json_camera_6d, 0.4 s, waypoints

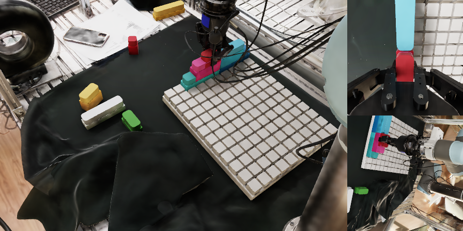R 107 -168 886, -1 60 80, 58 66 -48, 32. Camera 716, 2 -60 -80
{"arm": {"position": [0.107, -0.168, 0.886], "rotation": [0.818, -0.454, 0.354, 0.575, 0.660, -0.483], "gripper": 0.032}}

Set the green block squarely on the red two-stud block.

{"arm": {"position": [0.109, -0.210, 0.829], "rotation": [0.818, -0.453, 0.355, 0.576, 0.658, -0.486], "gripper": 0.056}}
